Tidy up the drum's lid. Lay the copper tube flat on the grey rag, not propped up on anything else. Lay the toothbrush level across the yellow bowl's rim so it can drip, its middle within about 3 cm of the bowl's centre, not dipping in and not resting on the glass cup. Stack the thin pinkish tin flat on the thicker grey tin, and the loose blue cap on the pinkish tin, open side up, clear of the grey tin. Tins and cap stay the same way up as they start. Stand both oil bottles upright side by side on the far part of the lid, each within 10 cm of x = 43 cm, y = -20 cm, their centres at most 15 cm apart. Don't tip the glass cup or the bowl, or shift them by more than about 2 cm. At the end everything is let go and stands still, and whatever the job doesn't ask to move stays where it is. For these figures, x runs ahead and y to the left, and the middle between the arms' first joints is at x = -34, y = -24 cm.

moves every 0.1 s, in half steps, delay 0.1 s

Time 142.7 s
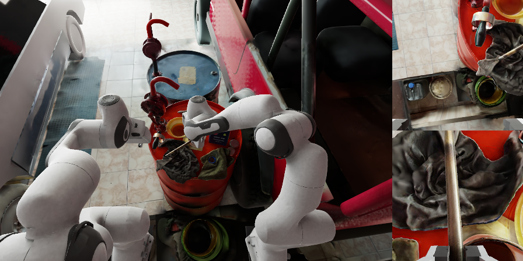C556 R498754402490599487459507591013e572636342 L431706368500600499600500501078e432617254

R493508429513518509490
R487508449514522515490
R482506464515526519490
R480506484516528521490
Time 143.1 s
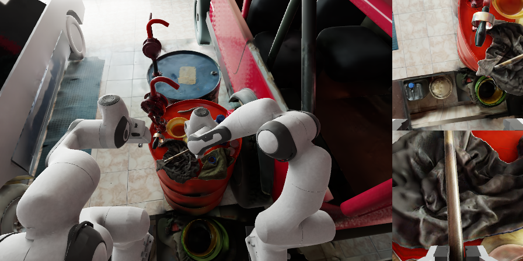C556 R498758394482598495468499595013e572633339 L431706368500600499600500501078e432617254

R479504497514528522490
R478502507513528520490
R473504510510526520490
R467506507509522518490
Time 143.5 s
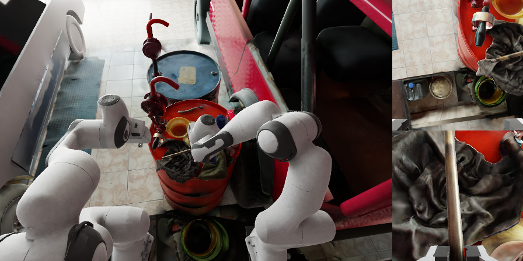C556 R498760395473596505483490598013e572634339 L431706368500600499600500501078e432617254

R463510505506518517490
R460518500504514514490
R457524499504510510490
R460528497503506508490
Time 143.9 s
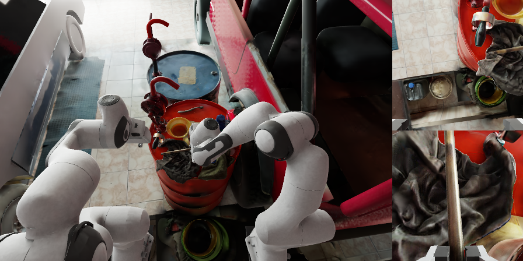C556 R497762397468594511492486599013e570635341 L431706368500600499600500501078e432617254

R460530497502502506490
R461522499
R463516502
R465508505
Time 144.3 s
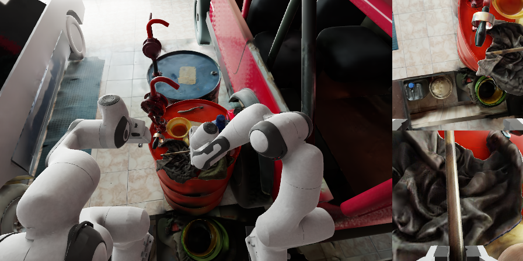C556 R496766395468594511493486599013e568637342 L431706368500600499600500501078e432617254

R465504505
R467502504
R466502503
R466500503
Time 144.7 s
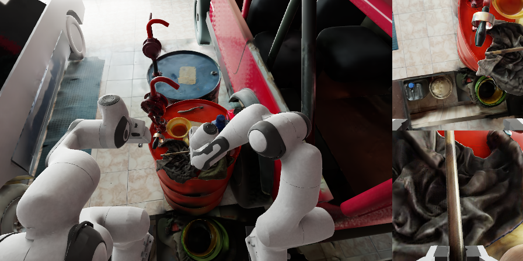C556 R495767396468594511493486599013e567638343 L431706368500600499600500501078e432617254

R466500503
R466500503
R468500501
R471500502
R479500501
R489500502
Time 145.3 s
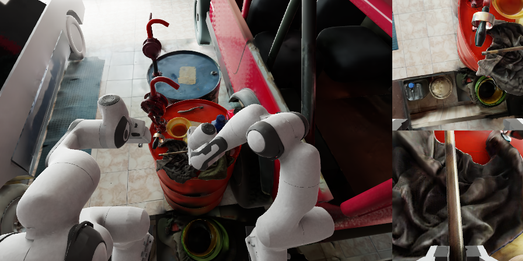C556 R492767396466593511493485599012e566639343 L431706368500600499600500501078e432617254

hold
hold
hold
R503498498
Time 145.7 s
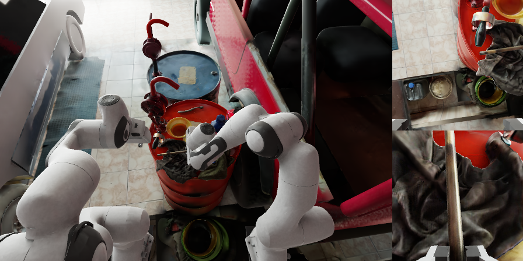C556 R491767396466593512493485599012e566640344 L431706368500600499600500501078e432617254

R503498498
R503498498
R502498496
R502498496
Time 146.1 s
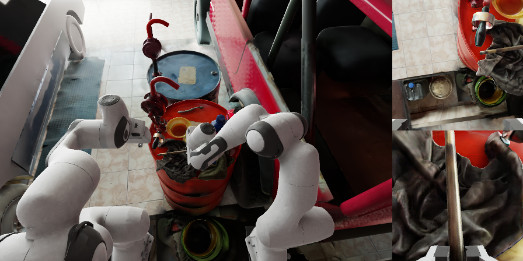C556 R491767397466593512493485599012e566640344 L431706368500600499600500501078e432617254

R501500494
R501500494
R502500496
hold
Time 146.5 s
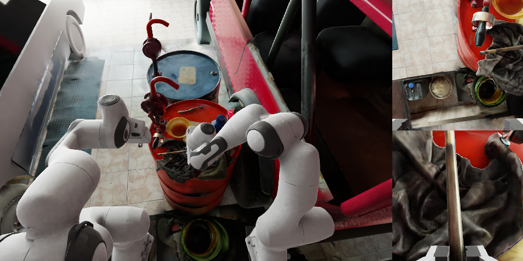C556 R491767396466593511493485599012e567640344 L431706368500600499600500501078e432617254

hold
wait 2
R502498499500500500517
R502498499500500500517
R500498500500500500517
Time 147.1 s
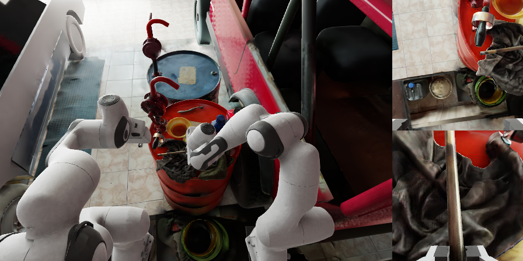C556 R491767396466593511493485599029e567640344 L431706368500600499600500501078e432617254

hold
hold
hold
hold
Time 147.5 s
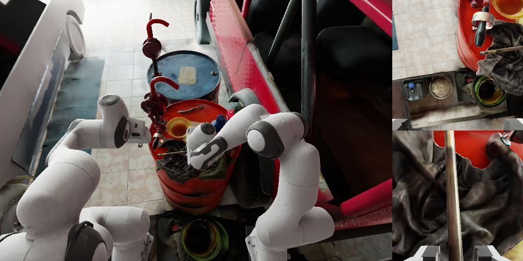C556 R491767396465593511493485599028e567640344 L431706368500600499600500501078e432617254

hold
R502482499
R502466499
R502452499
R505444497
R510448508495502496500
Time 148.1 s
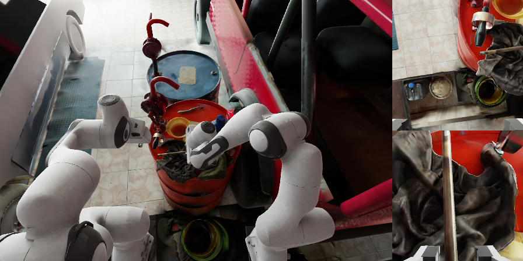C556 R490762397464592513493484598028e569637342 L431706368500600499600500501078e432617254

R512454519493502493500
R516460551487504491500
R516464582483506492500
R515468616480508494540
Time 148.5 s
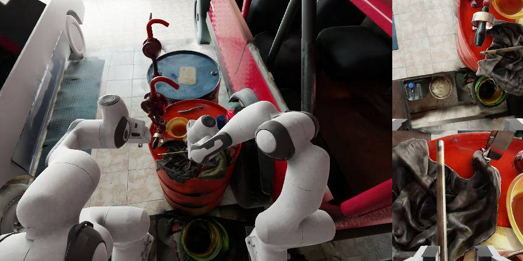C556 R493755402468594511495487599028e572635340 L431706368500600499600500501078e432617254

R514474641478508495540
R507484652475508497536
R500496656474508500514
R499508659474510504505
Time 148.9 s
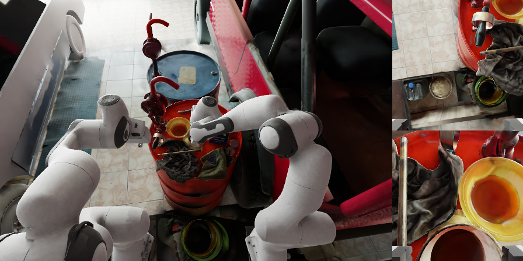C556 R498748422473596505500495600077e575638344 L431706368500600499600500501078e432617254

R500516664477510508500
R502528664480514513500
R504534666482516516500
R504546663490520521500
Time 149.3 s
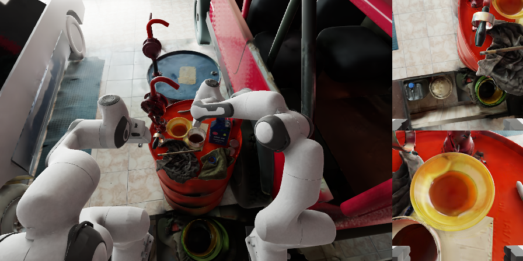C556 R502747444470596500509503600077e576651353 L431706368500600499600500501078e432617254

R504552663497524525500
R502558653504526528500
R503560643508528528500
R499556621512526526500
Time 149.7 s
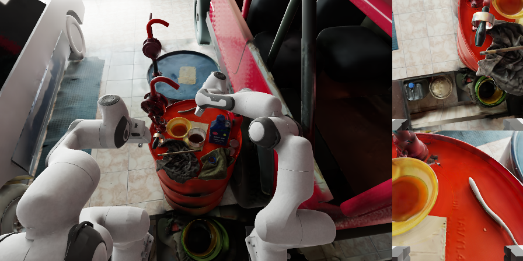C556 R507752466460592506523503597077e576667361 L431706368500600499600500501078e432617254

R497550606515526524500
R490542582513520518500
R489534564511516514500
R485526543508510509500
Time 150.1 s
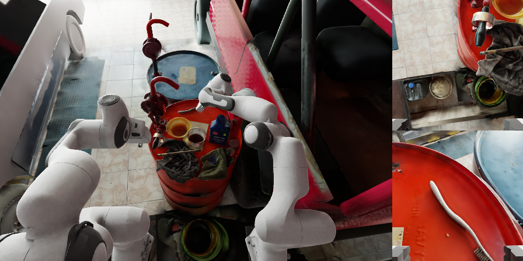C556 R509757478454587517534500594077e575679364 L431706368500600499600500501078e432617254

R482518528505506508500
R480514517503502505500
R481512512
R482510509
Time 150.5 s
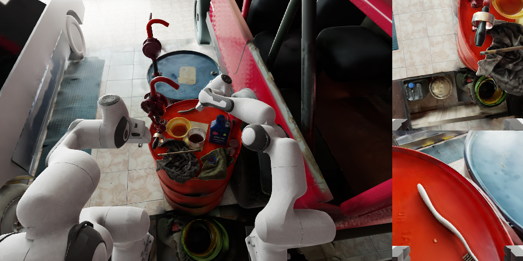C556 R509758481453586520537499593077e573683364 L431706368500600499600500501078e432617254

R484512508
R487512506
R493508504
R499504503
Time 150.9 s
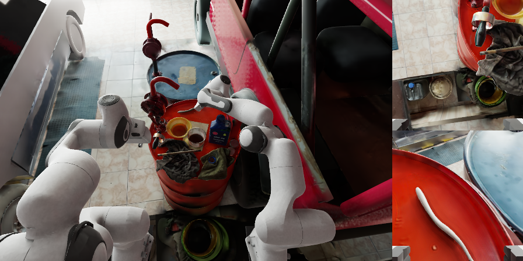C556 R507759481452585520537499593077e572685364 L431706368500600499600500501078e432617254

R504500502
R506496501
R503496498
R502498496
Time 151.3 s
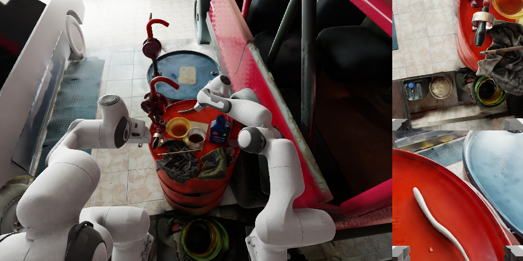C556 R507759482452585521537498593077e571686364 L431706368500600499600500501078e432617254

R501500494
R500500496
R500498496
hold
